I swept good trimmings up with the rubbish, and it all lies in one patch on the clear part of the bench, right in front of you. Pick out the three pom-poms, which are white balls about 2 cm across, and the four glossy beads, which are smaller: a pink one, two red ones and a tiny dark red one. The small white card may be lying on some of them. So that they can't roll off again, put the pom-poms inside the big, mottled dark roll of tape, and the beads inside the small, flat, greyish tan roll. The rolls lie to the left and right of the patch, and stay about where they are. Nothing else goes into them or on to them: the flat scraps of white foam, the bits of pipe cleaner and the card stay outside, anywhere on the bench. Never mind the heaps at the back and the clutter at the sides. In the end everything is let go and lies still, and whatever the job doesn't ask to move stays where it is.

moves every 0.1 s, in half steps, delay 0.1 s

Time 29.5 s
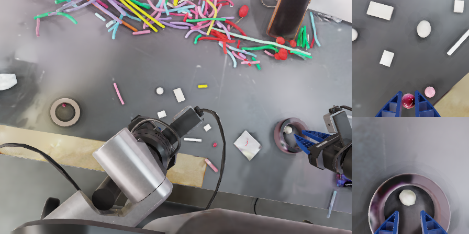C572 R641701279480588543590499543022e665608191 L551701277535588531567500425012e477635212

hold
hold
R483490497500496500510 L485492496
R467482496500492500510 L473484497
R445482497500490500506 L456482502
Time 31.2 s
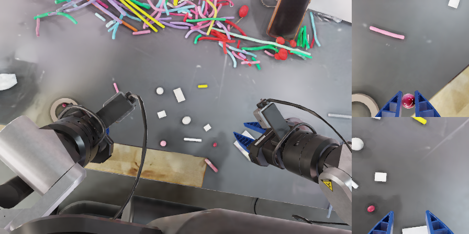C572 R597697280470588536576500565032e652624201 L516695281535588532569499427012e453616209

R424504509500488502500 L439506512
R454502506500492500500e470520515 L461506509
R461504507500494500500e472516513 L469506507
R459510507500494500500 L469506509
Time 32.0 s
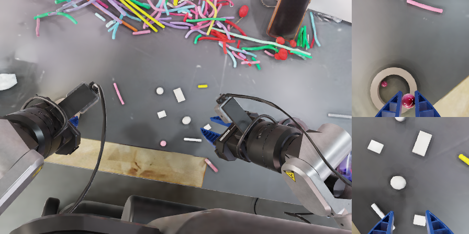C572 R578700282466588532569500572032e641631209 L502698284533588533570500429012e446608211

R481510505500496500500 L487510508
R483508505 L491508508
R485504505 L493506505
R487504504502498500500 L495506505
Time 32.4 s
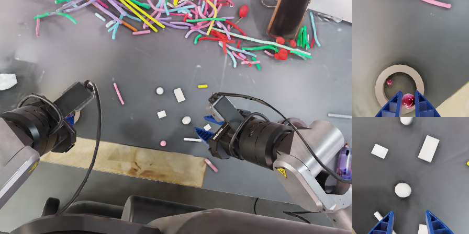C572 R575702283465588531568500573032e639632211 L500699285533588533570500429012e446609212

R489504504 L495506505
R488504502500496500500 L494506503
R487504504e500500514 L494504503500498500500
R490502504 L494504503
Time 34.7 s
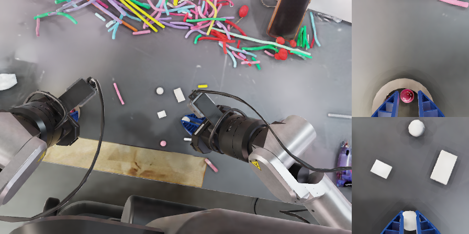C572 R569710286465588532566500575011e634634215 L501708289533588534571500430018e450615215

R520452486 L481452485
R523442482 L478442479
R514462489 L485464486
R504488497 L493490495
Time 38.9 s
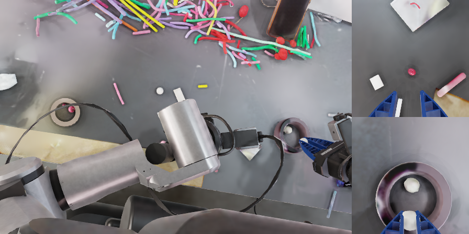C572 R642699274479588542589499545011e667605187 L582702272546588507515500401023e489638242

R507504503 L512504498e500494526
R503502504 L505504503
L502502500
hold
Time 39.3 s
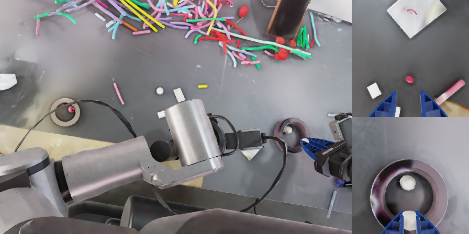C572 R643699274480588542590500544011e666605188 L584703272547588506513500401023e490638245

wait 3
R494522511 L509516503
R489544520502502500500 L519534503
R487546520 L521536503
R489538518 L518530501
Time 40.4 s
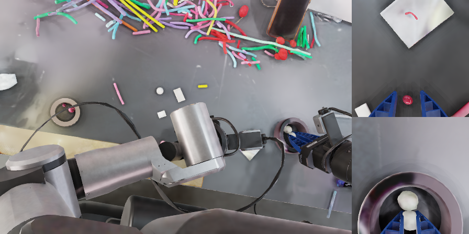C572 R641710279480588543590500543011e662613193 L588711272547588506514500401023e495638246

R500500500500500500512 L500502500500500500483
R500500500500500500512 L500500500500500500483
R502500500500500500507 L500500500500500500492
hold
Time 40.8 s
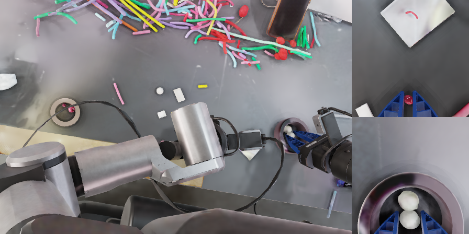C572 R641710279480588543590500543022e662613193 L588711272546588506513500401008e495638247

hold
hold
R503486493 L492486499
R508470486 L484470499
R512452476 L477454496
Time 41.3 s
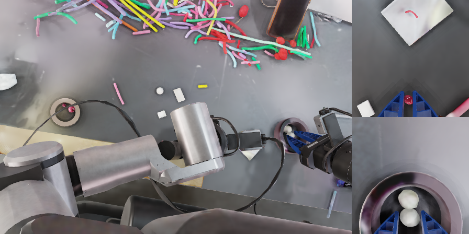C572 R641708279480588543590500543022e663612192 L587709272546588506513500401008e493638248

R515444471 L471444497
R509466480 L482464499
R505490491 L494488501
L500500498
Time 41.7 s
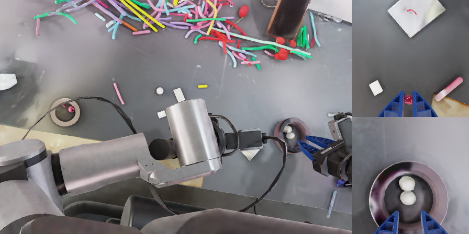C572 R643700275480588543590500543022e666606188 L583701271546588506513500401008e488637248

hold
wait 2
R482492503500496500510 L482492501500496500500
R465486506500494500510 L464484504500492500500
R442486514500492500505 L442484508502488500500
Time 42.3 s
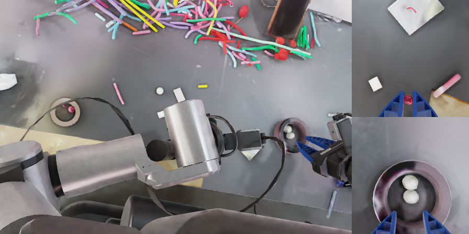C572 R641699275480588542590499544029e666606188 L581700271546588507515500401008e486636247

R430490518500490502500 L433486510502486500500
R423490523502488502500 L426490509500486500500
R427494523502490502500 L429492510500486500500
R423494523500490502500 L429494510500486500500
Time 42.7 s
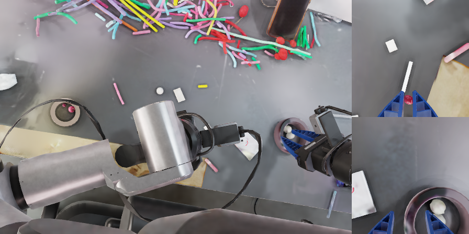C572 R629697278477588541587499550031e663611191 L567697273546588512524500403008e475633242

R427496523500490502500 L428494508500486500500
R423494525502488502500 L426496509500484500500
R425496523500488500500 L428496508500486500500
R425496525500490502500 L429498510500486500500
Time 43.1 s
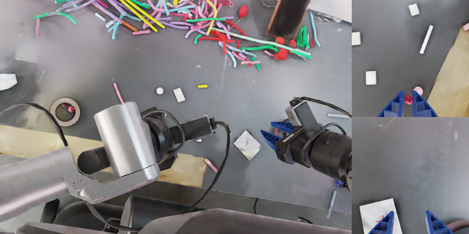C572 R615697282474589539583499556031e658618197 L553696275544588516535500406008e463628237

R425496525502490502500 L427498511500486500500
R427500523500490502500 L426498509500486500500
R427500523500490502500 L429498510500486500500e462464466
R429500524500490500500 L429500510500486500500e466462465
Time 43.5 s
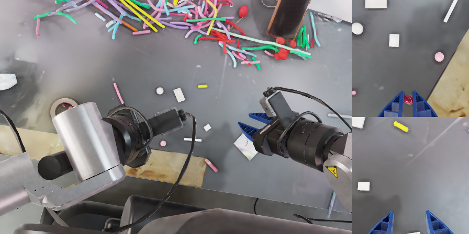C572 R600697286471588537579500562031e652624205 L538696277543588521544500410008e453619231

R427502523500488500500 L427502511500484500500
R427502525500488500500 L425502511498486502500
R429502524500490500500 L427502511498486502500
R427502525500490502500 L425504513500486502500
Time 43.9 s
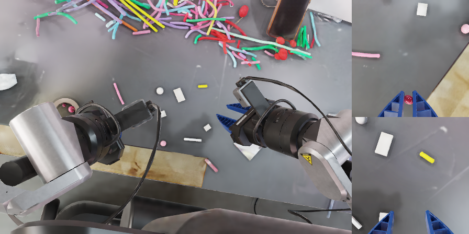C572 R586697291469588535574500568031e645629214 L524695279540588525553500415008e446611226

R427504523500490502500 L424506509500486500500
R431506524502490500500 L425506511500484500500
R429506524500488500500 L425508511500484502500
R456504514500492500500 L455506508500492502500
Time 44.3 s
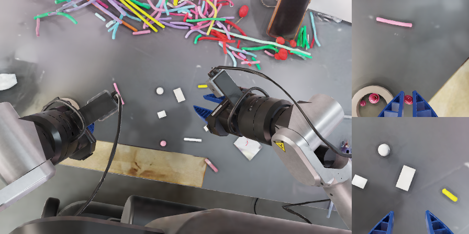C572 R572698295466588533569500572031e637632222 L509696282538588529562500421008e441602223

R464504512500494500500 L461506507498494502500
R462510513500494500500 L459504509500492500500
R456506516502494500500 L453508510500492500500e494486489
R473504511e493494528 L472506505e498494490
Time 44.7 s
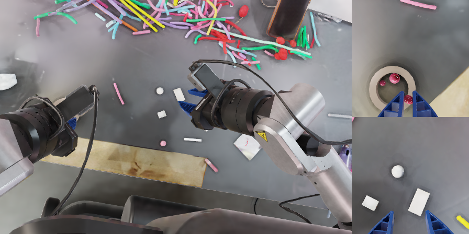C572 R564700298464588531566500575031e631632228 L500697283536588531566500425008e439598223

R477506508500496500500e499490529 L479506508500494500500
R483510509 L483508507
R481508509500496500500 L483510507500494500500
R481506507 L485508507
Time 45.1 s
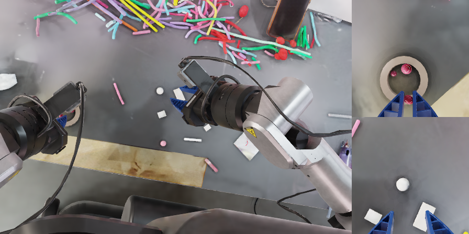C572 R560701300464588530564500577031e630631232 L496699284535588532568499427008e439597222

R485506507 L489506506
R489506504500496500500e501492518 L489506506500498502500
R489504504e503490520 L490506504
R493504507 L493504505502498500500
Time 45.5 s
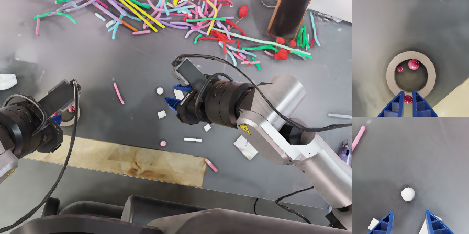C572 R557702301463588529563501578031e628631234 L494700285533589532570500429008e439597222

R491504506 L493504505
R490502504 L492504503500498500500
R492502501 L496502501
R496500501e505496507
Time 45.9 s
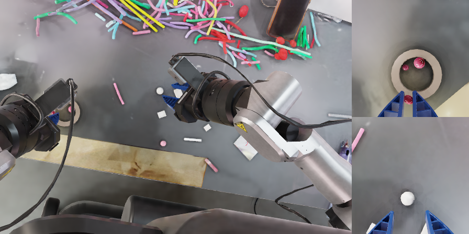C572 R556703301463588529563500578031e628630236 L492701286533588533571500429008e439597222

Re505494507
hold
hold
hold
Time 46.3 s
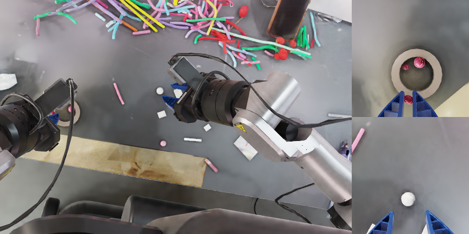C572 R556703301463588529562500578031e628630237 L492701286533588533571500429008e439598222

R489516506 L505518507
R482532511 L512534512
R483536509500498500500 L514536512
R487532508 L512528512
R491522506 L508520509
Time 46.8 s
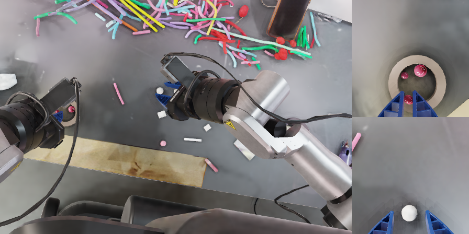C572 R553708304463588530562500578031e624630238 L494707288533588533571500430008e441603223

R494514503e499490520 L505514505
R496506503500500498478e505490519 L502508502500500500506
R504504501501498496478 L500502500500500500506
R504502499500500498489 L500500500500500500505
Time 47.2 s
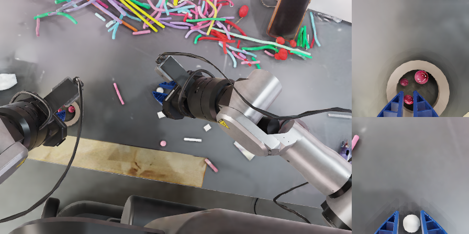C572 R551711304463588530562500579016e623629241 L495709289533588533571500430011e443606224

R504502499
hold
hold
R509486494 L493486495
R514472489 L488470488
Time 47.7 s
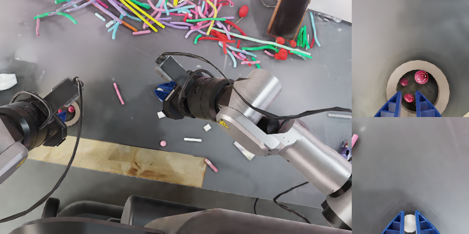C572 R552710304463588529562500579010e624629241 L495709289533588533571500430014e442605223

R518454485 L483452483
R523444482 L480444479
R514462489 L485464486
R504488497 L495490493
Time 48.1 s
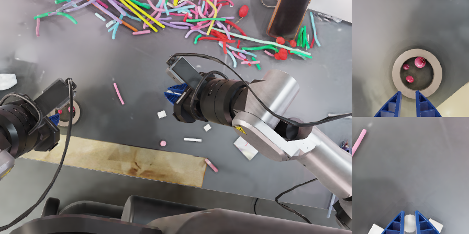C572 R556702301464588529562499579010e630628239 L492700286533588533571500430014e439597222

hold
hold
hold
R515490491500502502500 L511492496500502500513
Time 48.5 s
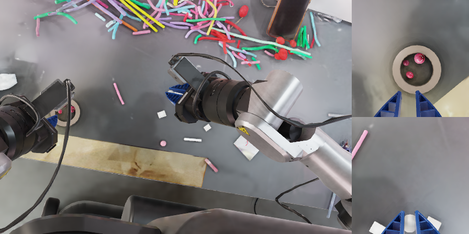C572 R556701301463588529562499579010e631628239 L491699285533588533571500430014e438595221

R528480487500504502500 L519486491500506500513
R548480482500508500500 L531488489500508500507
R557482478500510500500 L536492486500508500500
R565488475500510500500 L544494486500508500500
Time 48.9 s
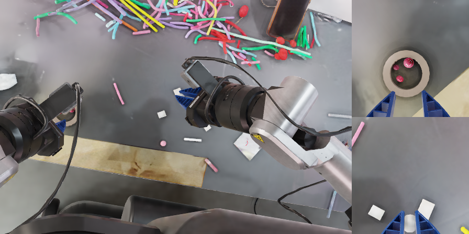C572 R563698298464588531565500576010e637628235 L496697283534588532568500427026e438596221

R563490477500508500500 L544496486500508500500
R563492477500508500500 L547496488502510498500
R563490477500510500500 L547498488500510500500
R563492477500510500500 L545498488500508500500
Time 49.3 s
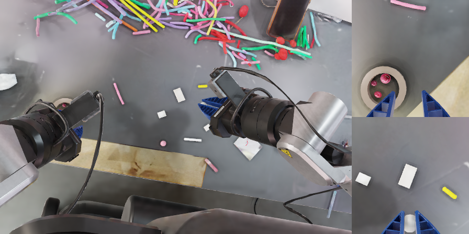C572 R576696293466588533570500572010e647625227 L504696280536588530564500423026e440600220

R563494477500510500500 L547496490500508498500
R565496477500510500500 L545500488500508500500
R565496477500508500500 L547498490502510500500e519534495
R565496479500508500500 L549498488500510500500
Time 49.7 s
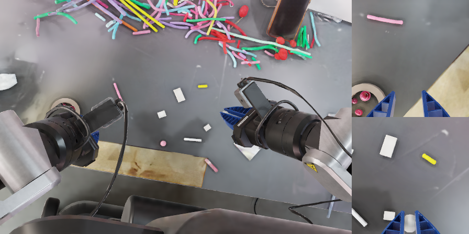C572 R589694289468588535575500567010e655621218 L513696278538588528559500419026e443606220

R565498479500510500500e528478451 L547500490500508500500
R565498479500510500500e526478449 L547500492500508498500
R565500477500510500500 L547500490500510498500
R565500479500508500500 L545500490502510500500
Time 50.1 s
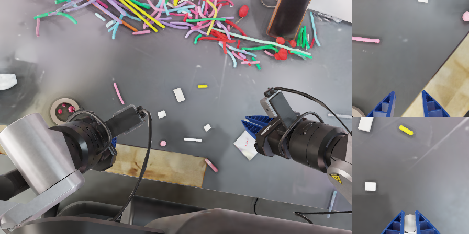C572 R602694284471588537579500562010e662616209 L523696276540588525554500416026e447612220

R565500477500508500500 L547502490500510500500
R567500478502510498500 L547504490500510500500
R567502476500510498500 L545504492502508500500
R565502477498510500500 L543506489500508500500
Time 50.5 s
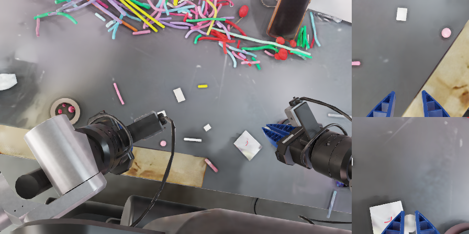C572 R615694280473588539583500556010e668608201 L532697274541588523548500412026e452618222

R570502480500510498500 L545506490500510500500
R570506480500510498500 L543508493500510500500
R567508478500508500500 L543510493500508500500
R544506486 L526506496e524520496
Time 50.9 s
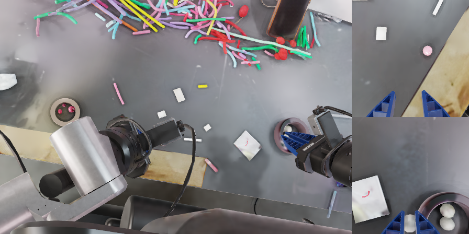C572 R628694276475588541586500551010e672600196 L541698272543588520543500410026e457623223

R538506487500506498500 L522506496500506500500e522518496
R537504490 L522510496
R543506489500506498500 L524510496500504500500
R529504493e500494490 L516506497
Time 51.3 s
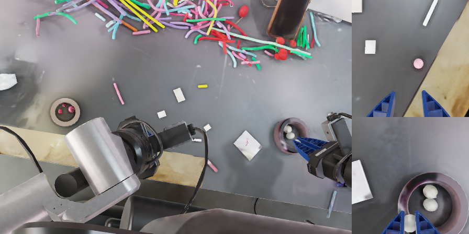C572 R636695274477588542588500547010e674595194 L546699271544588519540500408026e461627223

R520506497 L512508500500504502500
R518510497500504500500 L512510500
R518510499 L510510498500504500500
R514508498 L508508499
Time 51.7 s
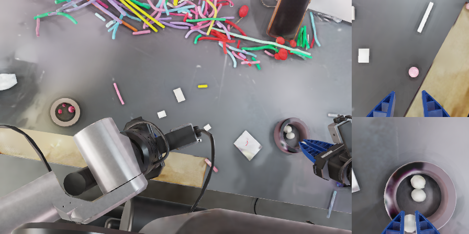C572 R641697273479588542589500545010e674594193 L549701271544588518538500407026e464629224

R512506498500502500500 L508506499
R510506498 L508506499
R510506498 L506506499500502500500
R510506498500502500500 L506506501
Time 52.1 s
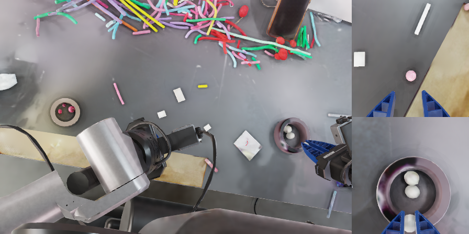C572 R643698272479588543590500544010e674594193 L550702271544588518537500407026e465630224

R510504500 L506506501
R506502501 L504504499
R502502500
hold
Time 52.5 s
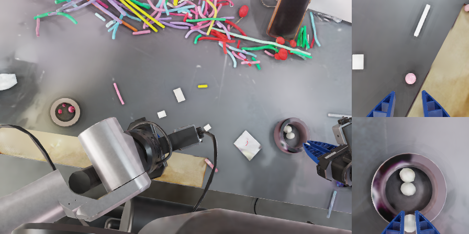C572 R644698272480588543590500543010e674594193 L550703271544588517536500407026e465630225

hold
R495518509 L511518502500502500500
R491534516 L521534506
R489534518 L521534506
R491530516 L517528505
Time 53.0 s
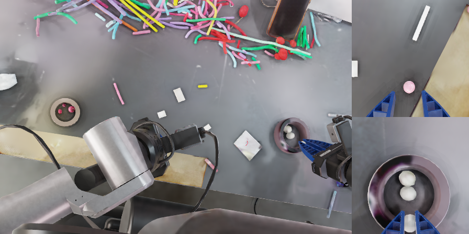C572 R643703274480588543590500543010e672598194 L553707271544588517536500407026e468632226

R496520511 L509520505
R495514507 L507514503
R497506505 L502506502
hold
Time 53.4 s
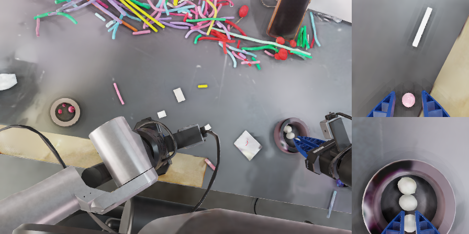C572 R642706276480588543590500543010e671602196 L555711272544588517536500407026e471633226

R500500500498500500512 L500500500500500502481
R500500500498500500512 L500500500500500502481
R500500502500500500507 L500500500500500500490
hold
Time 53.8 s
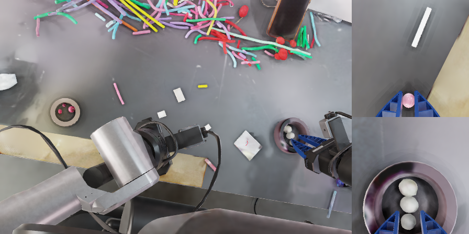C572 R642706276480588543590500543021e671602196 L555711272544588517536500407011e471633226

hold
hold
R506476487 L491486497498500500504
R512450476 L485470494
R520422464 L477454494
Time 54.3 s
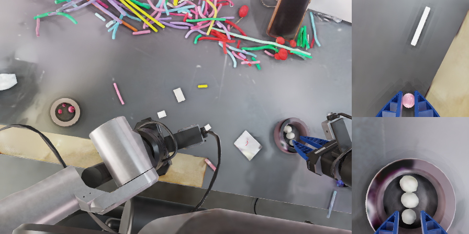C572 R643703274480588542590500543022e672598195 L554709272544588516535500406011e470633226

R521406456 L472444489
R513442469 L481466493
R504484487 L494490499e498498488
Le505502491
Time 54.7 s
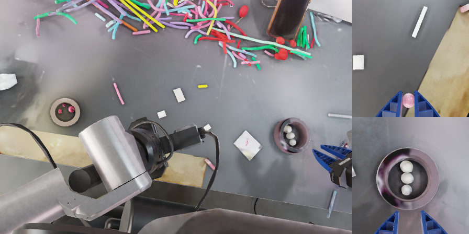C572 R646690268480588542590500543022e677584191 L550701270544588516535500406011e465630225

hold
hold
hold
L486490500500496500500
L470480501500492500500
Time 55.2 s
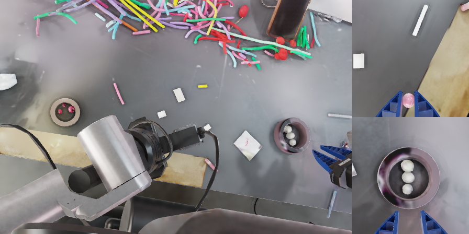C572 R646690268480588542590500543022e677583191 L550700270544588517536500407011e464629224

L448482505500490502500
L436486507500488502500
L433488510500486500500
L433490511500486500500
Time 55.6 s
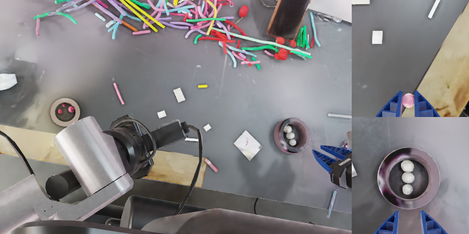C572 R646690268480588542590500543022e677583191 L540697272542588520543500410011e458624221

L431494514500486502500
L431496512500486502500
L431498512500486500500e473462474
L431498514500488500500e476462476
